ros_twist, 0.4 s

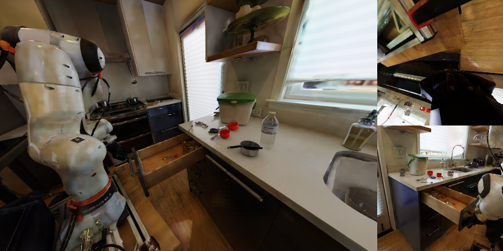R 175 258 -119, 31 -44 -85, 46 84 -27, 0. Camera 73 -478 380, 64 65 -41, 68 -73 -9

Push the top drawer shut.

twist: {linear: {x: 0.075, y: -0.021, z: 0.001}, angular: {x: -0.12, y: 0.03, z: 0.18}}
gripper: {position: 0.000}
